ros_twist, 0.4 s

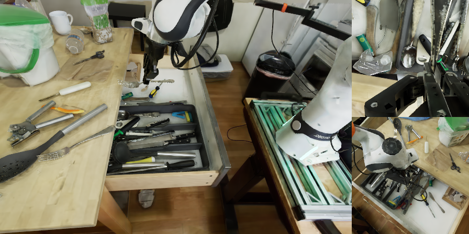R 584 -183 45, 28 8 -96, -31 95 -1, 7. Camera 499 358 457, -6 -66 -75, -100 0 7

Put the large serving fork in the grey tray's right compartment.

twist: {linear: {x: -0.025, y: -0.009, z: -0.139}, angular: {x: 0.03, y: -0.01, z: -0.24}}
gripper: {position: 0.000}
